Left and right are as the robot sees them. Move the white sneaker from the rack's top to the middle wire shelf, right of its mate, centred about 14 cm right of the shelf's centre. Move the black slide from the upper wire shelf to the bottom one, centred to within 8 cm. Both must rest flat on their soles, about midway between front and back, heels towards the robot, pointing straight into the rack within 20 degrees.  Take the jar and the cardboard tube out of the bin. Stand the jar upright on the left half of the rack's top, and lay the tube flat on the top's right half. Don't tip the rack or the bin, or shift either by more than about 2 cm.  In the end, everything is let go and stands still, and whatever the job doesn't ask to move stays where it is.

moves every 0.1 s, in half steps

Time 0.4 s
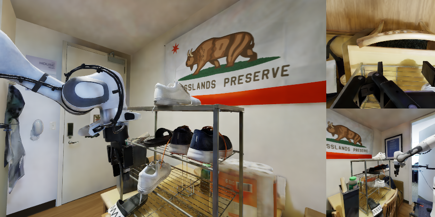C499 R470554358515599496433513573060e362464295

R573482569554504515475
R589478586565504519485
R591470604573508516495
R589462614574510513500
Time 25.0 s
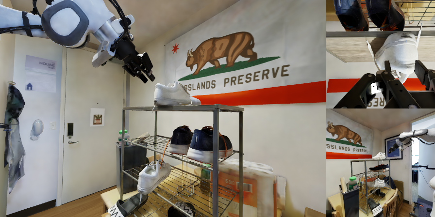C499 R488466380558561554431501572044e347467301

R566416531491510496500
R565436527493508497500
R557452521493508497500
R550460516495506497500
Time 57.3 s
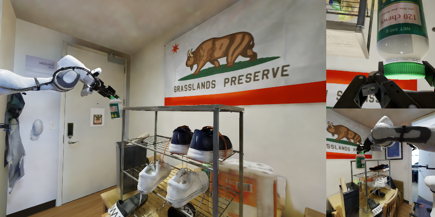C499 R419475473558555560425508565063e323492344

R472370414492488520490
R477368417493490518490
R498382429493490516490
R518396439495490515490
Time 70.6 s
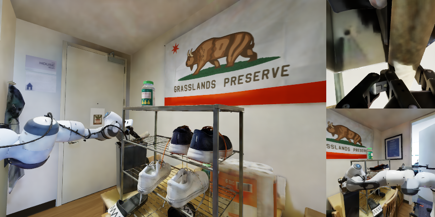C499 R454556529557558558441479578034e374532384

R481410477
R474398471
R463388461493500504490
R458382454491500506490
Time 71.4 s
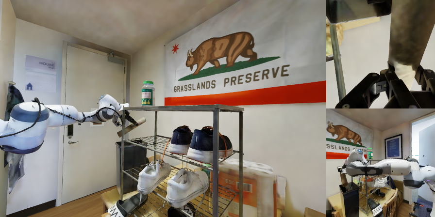C499 R446526525556558560441476577034e368518380

R492486469490500502490
R494494473490500502490
R497500476492500500490
R497502476492500500490
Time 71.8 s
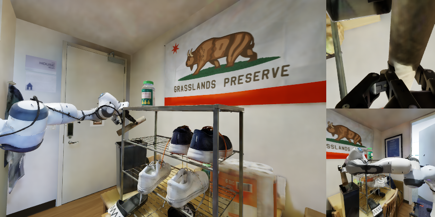C499 R446524525555558559442476578034e368516380

R498504478492500500490
R496502478492500500490
R496502478492500500490
R496502478492500500490
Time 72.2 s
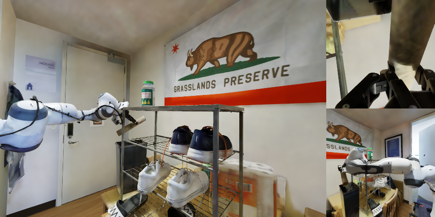C499 R446524524556558559442477578034e367516379

R498502480492500502490
R501502484
R504502489
R505502493
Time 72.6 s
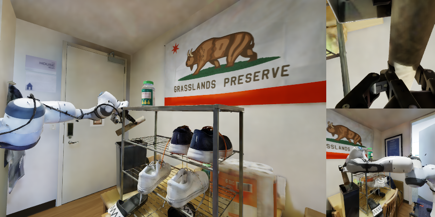C499 R445524522555561557442479579034e365514379

R504502499
R500504502
R499502504
R497500505
R499500504
R499500504
R499500504
R499500504
R501500504
R501500504
R499500504
R499500504
R501500504
hold
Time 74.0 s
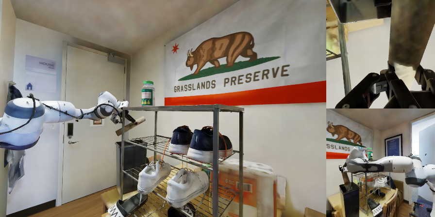C499 R445524521555561557442479579034e365514378

hold
hold
hold
hold
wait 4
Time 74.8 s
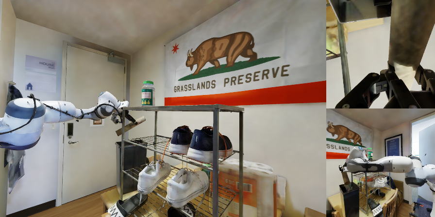C499 R446524522555561557442479578034e365514378

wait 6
R494492493
R489486484500502502490
R473466461500506502490
R458446437499508504490
R437422401498512509490
R421410373495516515490
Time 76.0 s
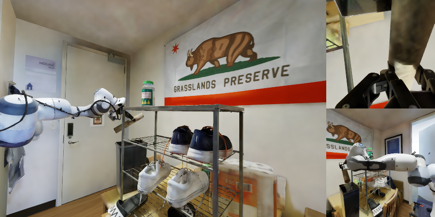C499 R441515517559559556443480580034e358510375

R412408351492518520490
R410414339491518524490
R411420335491518526490e402392379
R415426336493518526490e417400376
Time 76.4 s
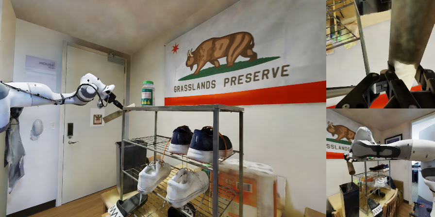C499 R428496499561562549452480585034e343498364

R421432335494518528490
R427436335494518528490
R455442330494520530490
R480448326496524531490
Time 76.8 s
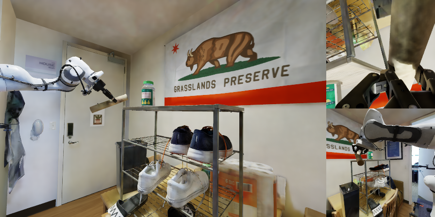C499 R418480477562567542463478590034e335488350

R528466327499530533490
R561480330501532535490
R593500340503534534490
R610512349503534534490
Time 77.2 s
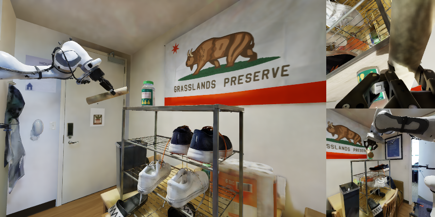C499 R428472453562572532482474595034e334483342

R615518356505534534490
R614518362505534534490
R615516366506534531490e552456467
R616512368506534531490e561456471
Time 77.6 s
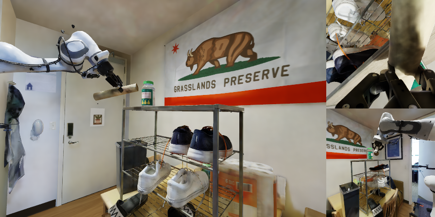C499 R447470432560577521504471595034e339479340

R616514372508532531490
R619514375509532533490
R625516384510530531490
R632516395512528528490
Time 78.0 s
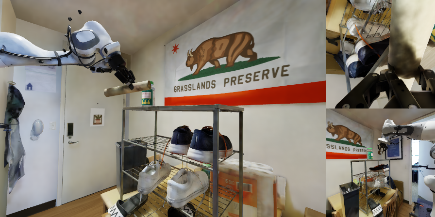C499 R468470412556582512525469592034e349475339

R639520412511524524490
R643526430512522520490
R648532447514520518490
R653532460515516513490
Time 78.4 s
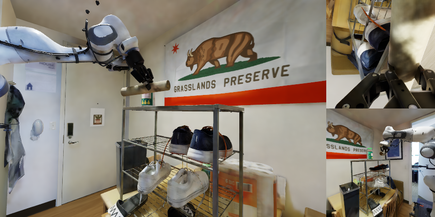C499 R492473398553585506541468586034e365473340

R659530471516514509490
R662528475515514505490
R658526475515514503490
R655526478515514501490
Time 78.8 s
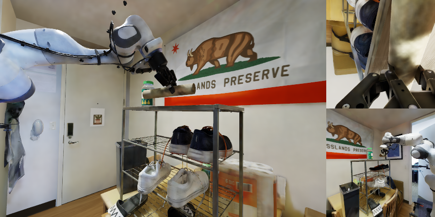C499 R518477391553585505549464580034e385474341

R631530489513512501490
R614538497509510502490
R575548509503506504490
R546554517
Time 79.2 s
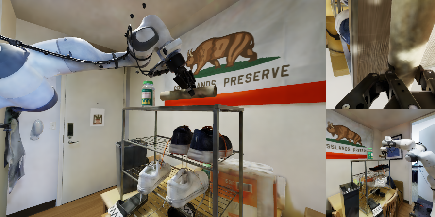C499 R536480386555583505554460575034e399480343

R517554521
R501550524503496504490e489500508
R494540522505496503490
R491538516507496505490
